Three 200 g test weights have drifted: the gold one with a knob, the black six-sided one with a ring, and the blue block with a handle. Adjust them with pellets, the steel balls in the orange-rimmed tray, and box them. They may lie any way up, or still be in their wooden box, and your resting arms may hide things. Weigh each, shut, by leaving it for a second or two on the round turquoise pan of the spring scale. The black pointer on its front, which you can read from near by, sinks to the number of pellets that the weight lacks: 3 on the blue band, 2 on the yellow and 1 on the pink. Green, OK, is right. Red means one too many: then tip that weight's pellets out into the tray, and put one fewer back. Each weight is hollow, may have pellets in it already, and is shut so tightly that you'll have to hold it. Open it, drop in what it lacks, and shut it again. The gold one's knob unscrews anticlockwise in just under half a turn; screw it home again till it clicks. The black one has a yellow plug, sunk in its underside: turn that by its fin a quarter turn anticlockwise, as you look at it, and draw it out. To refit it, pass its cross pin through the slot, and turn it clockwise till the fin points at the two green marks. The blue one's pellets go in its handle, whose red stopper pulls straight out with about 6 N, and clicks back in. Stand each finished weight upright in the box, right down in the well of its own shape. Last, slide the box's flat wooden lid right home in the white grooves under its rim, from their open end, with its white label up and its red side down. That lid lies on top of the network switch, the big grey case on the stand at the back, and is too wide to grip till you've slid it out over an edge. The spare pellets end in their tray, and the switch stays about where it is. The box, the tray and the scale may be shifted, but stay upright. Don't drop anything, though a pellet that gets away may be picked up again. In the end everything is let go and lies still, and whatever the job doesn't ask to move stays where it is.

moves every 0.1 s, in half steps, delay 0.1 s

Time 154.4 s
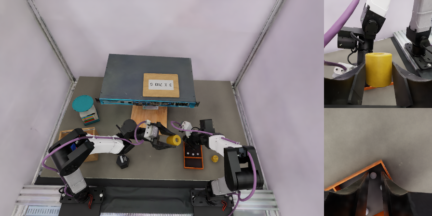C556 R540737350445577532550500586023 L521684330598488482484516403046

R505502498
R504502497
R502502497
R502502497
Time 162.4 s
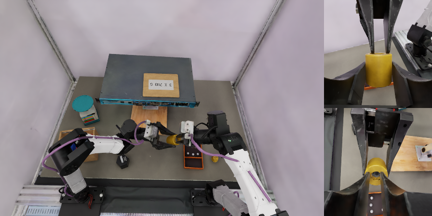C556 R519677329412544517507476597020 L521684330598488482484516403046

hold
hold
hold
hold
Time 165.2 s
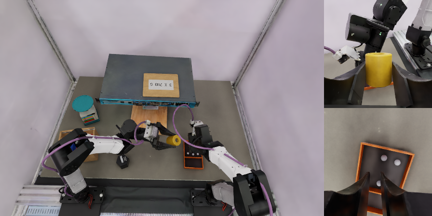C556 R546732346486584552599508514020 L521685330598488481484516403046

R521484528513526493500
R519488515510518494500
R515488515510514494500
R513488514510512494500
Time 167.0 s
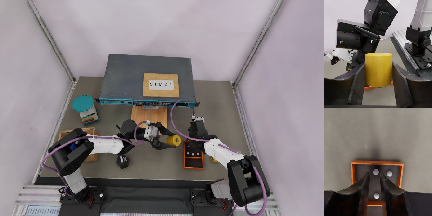C556 R549734351499584554600501499020 L521685330598488481484516403046

R500524500488498498500
R500524500489498499500
R500518500491498500500
R501514498493498501500
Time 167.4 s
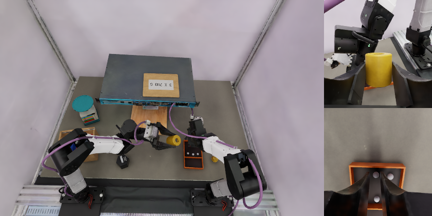C556 R548736352500587550600500499020 L521685330598488481484516403046

R501508498
R500506500
R501506498
R501508498
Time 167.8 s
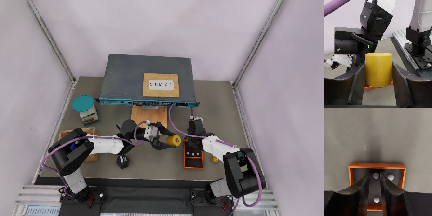C556 R548737352500587550600500499020 L521685330598488481484516403046

R500508496
R502506497
hold
hold
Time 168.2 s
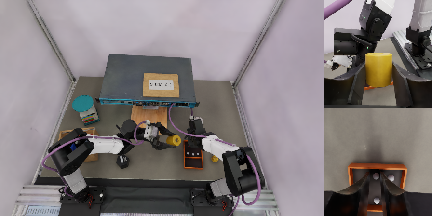C556 R548738352500588548600501500020 L521685330598488481484516403046

hold
hold
hold
R501500498499500497487
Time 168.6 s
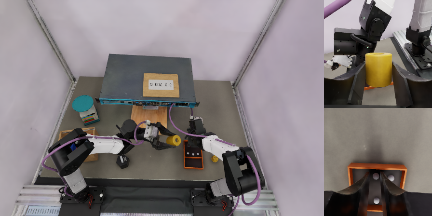C556 R548738352499588548600501500020 L521685330598488481484516403046

R501500498499500497487
R501500498498500499492
hold
R502502497
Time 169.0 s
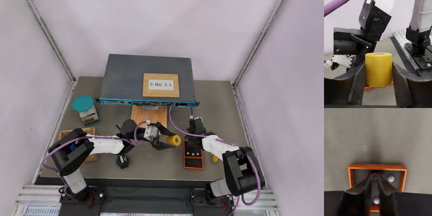C556 R548738352499588548600501500010 L521685330598488481484516403046

R500502496
hold
hold
hold
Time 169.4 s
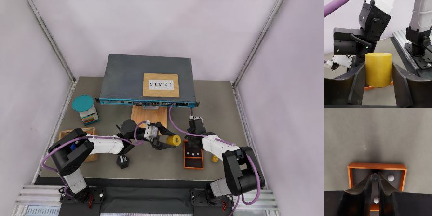C556 R548738352499588548600501500010 L521685330598488481484516403046

hold
R502472497513500505500
R501446494525502512500
R502428467534502530500
R503430437536502547500
R500420427522492551500
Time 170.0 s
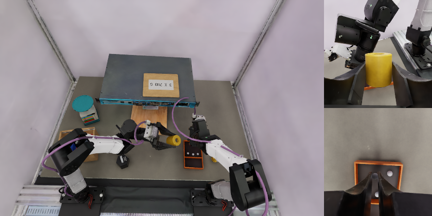C556 R549729351494580559600507500010 L521685330598488481484516403046

R489406430511480547500
R470388442497466542500
R460376444490458538500
R450366450487456532500
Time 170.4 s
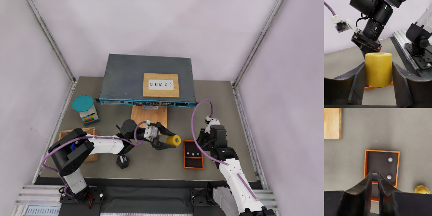C556 R551711344477570568596527505010 L521685330598488481484516403046

R443366446484456525500
R434378441480460519500
R435382439482464515500
R429408438482470515500
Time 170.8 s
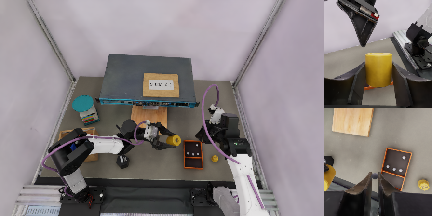C556 R546687341460568562591536519010 L521685330598488481484516403046

R427428439483472514500
R424456447483478514500
R425472458486484513500
R427490471488490509500
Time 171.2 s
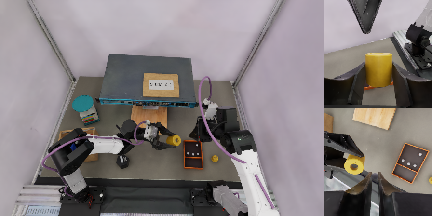C556 R535675334448568552586541531010 L521685330598488481484516403046

R431496480492494507500
R444502494496500507500
R457504508501504507500
R469508519505506507500
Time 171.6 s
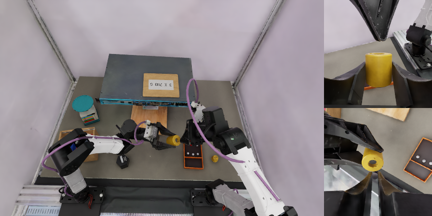C556 R525676329444571543583544534010 L521685330598488481483516403046

R472518521503506506500
R479520518503504504500
R484520512
R488512509
